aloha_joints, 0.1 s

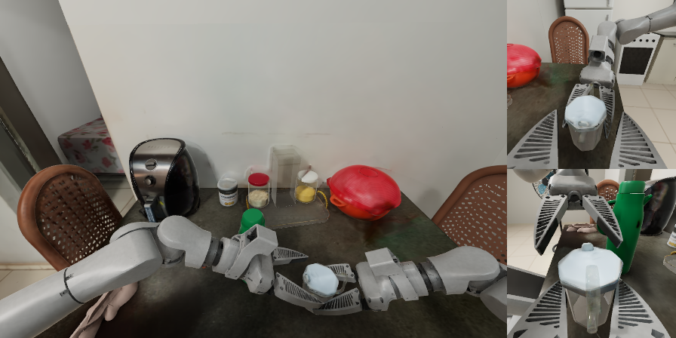R joints -98 -57 4 -106 28 5 65, 190 -137 111, 14 88 -45, 99 -15 1, 86. L joints 62 54 35 -135 -31 33 -38, 179 -109 180, 5 -88 -47, -100 -6 0, 104. Base. Camera -117 26 662, 87 0 -50, 0 -100 -1
[1.088, 0.946, 0.606, -2.357, -0.545, 0.573, -0.665, 0.87, -1.711, -0.992, 0.076, -1.845, 0.483, 0.094, 1.139, 0.72, 0.000, 0.000, 0.000]

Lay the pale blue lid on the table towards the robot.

[1.068, 0.907, 0.647, -2.331, -0.514, 0.577, -0.659, 0.87, -1.711, -0.992, 0.076, -1.845, 0.483, 0.094, 1.139, 0.62, 0.000, 0.000, 0.000]
